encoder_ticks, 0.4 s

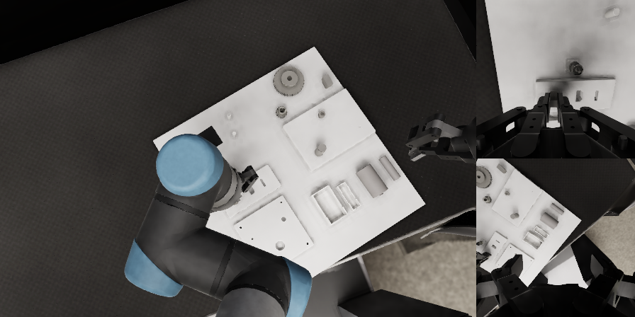R joints -203 -116 117 -89 -90 17, 328 -244 299, -2 1 -100, -64 -76 0, 85. L joints -220 -77 127 -142 -100 -54, 408 26 42, -8 -15 -99, 23 -96 13, 9. Camera 317 44 833, 19 -7 -98, -32 -95 0
-264,728,3375,1035,1025,2242,85,-459,1176,3494,428,914,1438,9

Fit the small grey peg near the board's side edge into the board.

-264,728,3375,1035,1025,2242,85,-519,1163,3500,448,1014,1380,0
